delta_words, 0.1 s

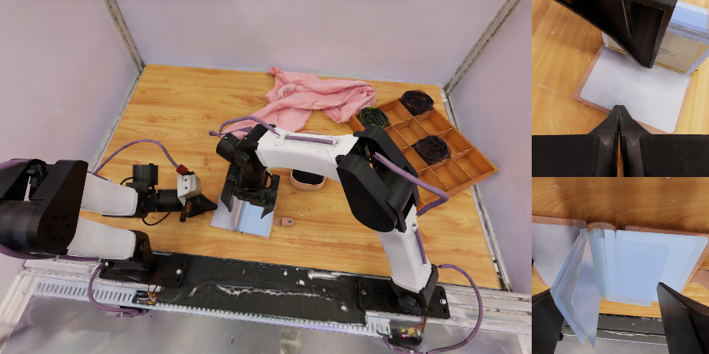R -51 681 300, -11 99 2, 98 11 -19, 82. L -143 693 314, 93 33 18, 18 1 -98, 0. Camera 714, 0 86 50, 100 0 0

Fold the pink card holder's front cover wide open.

R right 12 up 22 near 3 tipright 1 open 1 L left 4 down 10 near 4 tipnear 2 ccw 1 tipleft 2
